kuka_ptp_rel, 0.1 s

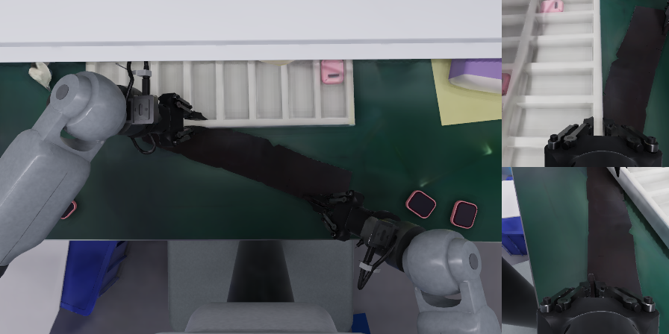R joints 75 -70 -147 127 -32 -21 -65, 190 -101 16, 19 53 -82, 94 -34 0, 9. L joints 46 -46 8 -102 13 29 69, 338 105 35, -4 -50 -87, -100 -1 5, 14. Camera 301 -2 967, -5 2 -100, -1 -100 -2

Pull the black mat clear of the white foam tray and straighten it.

R: PTP_REL {A1 0.13, A2 1.57, A3 0.66, A4 -0.45, A5 0.91, A6 1.45, A7 -1.45}
R: GRIP(0.0)
L: GRIP(0.0)
